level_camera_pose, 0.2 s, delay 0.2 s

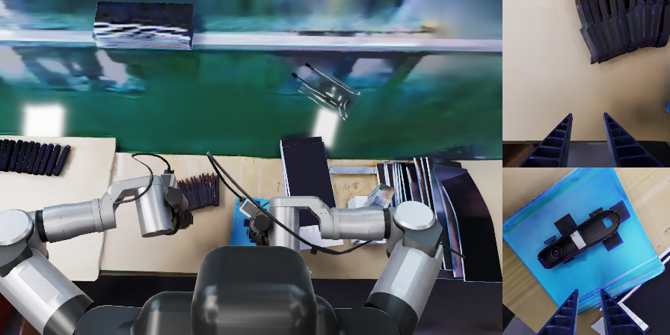R 64 1211 199, -10 98 15, 61 -6 79, 26. L -205 1172 208, 0 100 8, 100 0 -1, 37. Camera 1268, 0 95 30, 100 0 0
R516803300490598515561494579026 L449793302500600508600500499037

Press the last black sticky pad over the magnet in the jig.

R533804292501600508598497522027 L449793302500600509600500499038
